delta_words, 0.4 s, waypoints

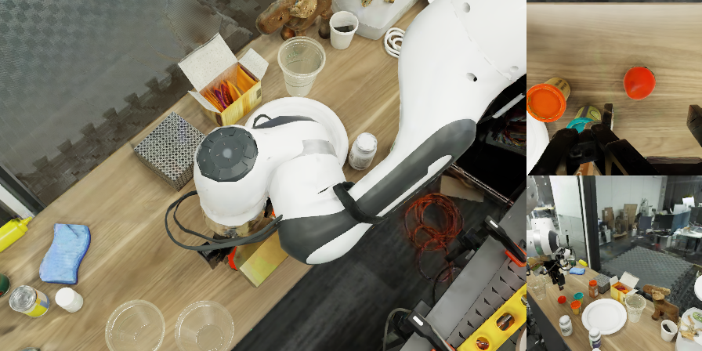R -41 872 266, 1 100 -1, -71 0 -71, 64. Camera 989, 0 91 41, 100 0 0

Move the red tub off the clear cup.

R left 3 down 76 near 1 tipaway 0
